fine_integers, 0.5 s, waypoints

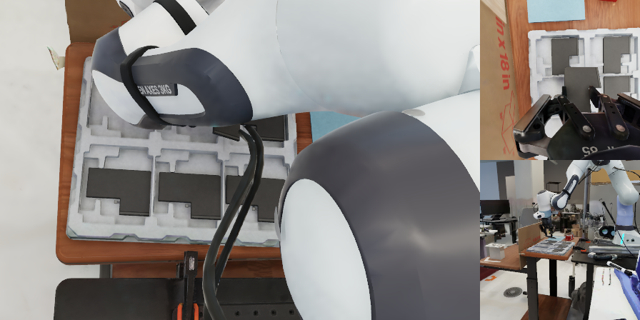R 562 77 88, -3 -30 -95, -99 11 0, 43. Camera 148 200 851, 38 -19 -91, -9 -98 16
56235,7747,8797,19400,-21559,2954,4346

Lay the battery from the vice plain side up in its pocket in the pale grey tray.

58953,10398,5422,17580,-19408,5755,351
